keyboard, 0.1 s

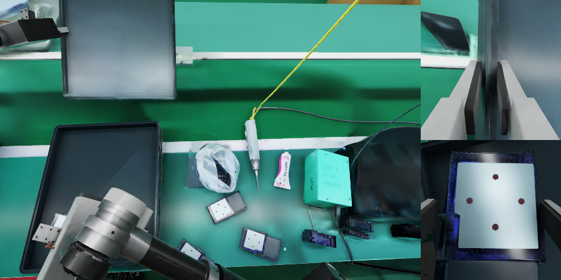R -289 519 11, -56 82 12, 22 0 98, 64. L -414 454 549, 29 52 80, 93 -34 -12, 9. Camera 741, 3 91 42, 100 -4 0

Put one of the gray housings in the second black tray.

R> a2 f4 w3 x41 L> x9
